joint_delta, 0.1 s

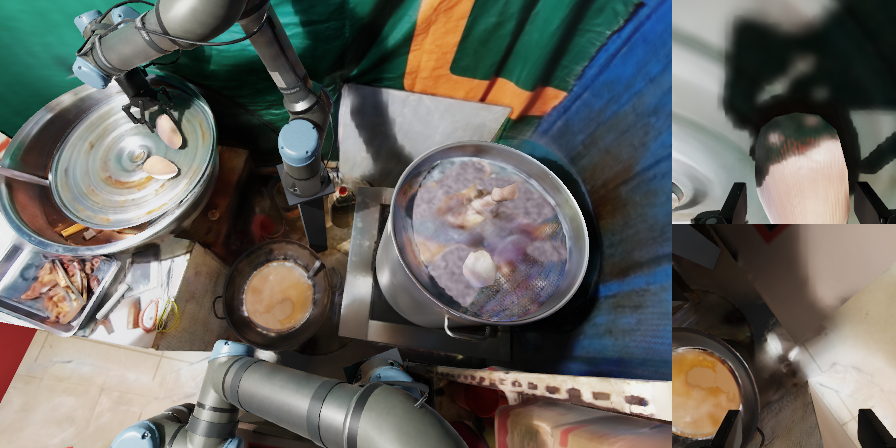R joints 240 -88 127 -130 -92 -146, -428 -242 832, 1 0 -100, -90 -43 -1, 76. L joints 59 -110 -98 -88 113 41, -383 613 873, 16 -52 -84, 97 23 5, 72. Camera -84 -218 1749, 12 34 -93, 94 -33 0

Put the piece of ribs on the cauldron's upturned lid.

R500500500500500500499 L496499515484498496500
